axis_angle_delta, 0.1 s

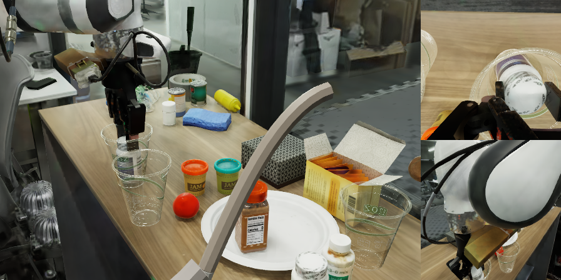R 477 303 87, 0 -2 -100, -2 100 -2, 39. Camera 204 -490 472, 45 79 -42, 87 -50 0

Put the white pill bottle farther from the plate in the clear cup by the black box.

position: -2.2 -0.1 0.1; rotation: 0.81 -0.17 -0.56 1.4; gripper: 0.0
